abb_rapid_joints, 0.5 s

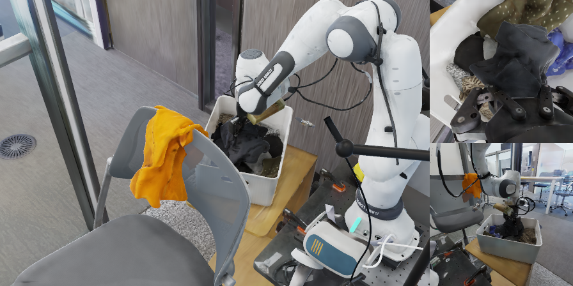R joints -4 18 3 -135 -3 154 9, 514 0 179, 0 0 -100, 13 99 0, 71. Camera -250 959 1378, 48 -51 -71, -72 -69 0
MoveAbsJ [-4.2,18.3,3.3,-135.0,-2.8,153.6,8.6], vmax, fine, tool0;
g_MoveTo 70.8;

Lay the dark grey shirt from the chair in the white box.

MoveAbsJ [-3.8,18.4,3.0,-135.3,-3.0,153.7,9.5], vmax, fine, tool0;
g_MoveTo 32.3;
